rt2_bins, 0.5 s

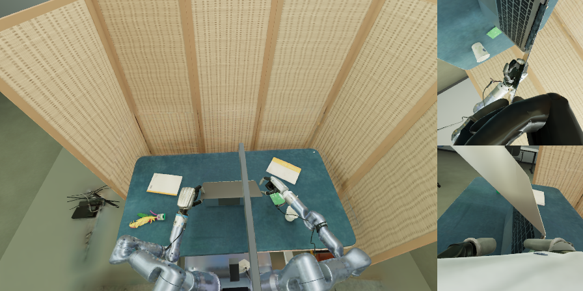R 464 -180 213, 0 94 -34, 99 5 13, 33, tips -10 94 115, -29 126 145, -33 74 91, -46 78 77, -59 77 63. L 391 133 305, 23 -90 -37, 86 2 50, 4, tips 2 109 95, 25 117 127, 34 86 85, 42 90 62, 55 91 47. Camera -80 52 1272, 63 0 -78, -3 -100 -2

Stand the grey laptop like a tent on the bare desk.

0 153 133 89 133 168 134 154 128 128 128 128 128 128 128 128 128 128 128 128 128 128 128 128 128 128 128 128 128 255 128 128 128 128 128 128 128 128 128 128 128 128 128 128 128
